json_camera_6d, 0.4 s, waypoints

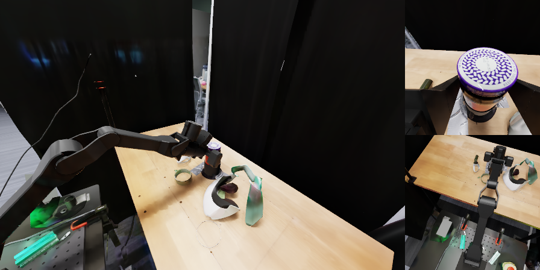R 46 79 662, 64 17 75, 66 37 -65, 66. Camera 501, 3 -88 -47
{"arm": {"position": [0.046, 0.079, 0.662], "rotation": [0.386, -0.914, -0.129, 0.660, 0.371, -0.654], "gripper": 0.066}}

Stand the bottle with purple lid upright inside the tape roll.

{"arm": {"position": [0.048, 0.026, 0.634], "rotation": [0.367, -0.918, -0.151, 0.660, 0.372, -0.653], "gripper": 0.025}}
